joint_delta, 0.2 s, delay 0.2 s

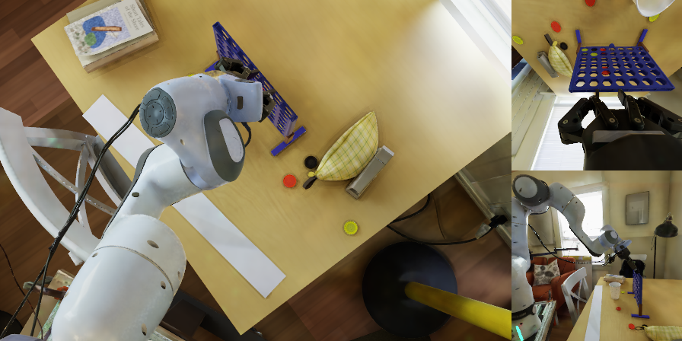R joints 9 9 -3 -125 -49 159 72, 658 63 261, 53 -21 -82, 37 93 0, 48. Camera 400 -70 1266, 10 6 -99, 49 -87 0

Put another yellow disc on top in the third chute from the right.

R481432520457730439338518
